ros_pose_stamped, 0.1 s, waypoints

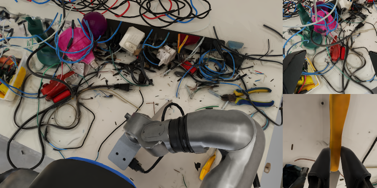R 175 2 42, -1 -1 -100, 30 95 -1, 13. L 162 342 238, 71 -40 -58, -48 -88 3, 82. Camera 91 -30 696, 29 10 -95, 33 -94 0
right_pose: {position: {x: 0.1755, y: 0.0016, z: 0.0423}, orientation: {x: -0.151, y: -0.989, z: 0.005, w: 0.003}}
right_gripper: {position: 0.0130}
left_pose: {position: {x: 0.1616, y: 0.3425, z: 0.2377}, orientation: {x: 0.864, y: -0.211, z: 0.440, w: 0.127}}
left_gripper: {position: 0.0818}

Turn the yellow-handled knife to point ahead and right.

right_pose: {position: {x: 0.1741, y: 0.0015, z: 0.0314}, orientation: {x: -0.219, y: -0.976, z: 0.004, w: 0.004}}
right_gripper: {position: 0.0000}
left_pose: {position: {x: 0.1616, y: 0.3424, z: 0.2377}, orientation: {x: 0.864, y: -0.211, z: 0.440, w: 0.127}}
